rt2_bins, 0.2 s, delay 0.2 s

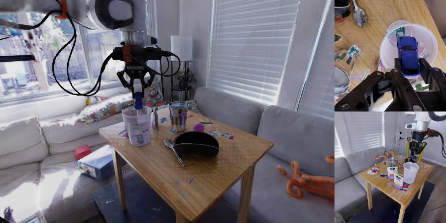R 493 66 211, 5 8 -100, -79 61 1, 33. Camera 133 -456 400, 64 66 -39, 71 -71 -2

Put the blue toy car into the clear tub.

0 129 132 128 132 126 128 253
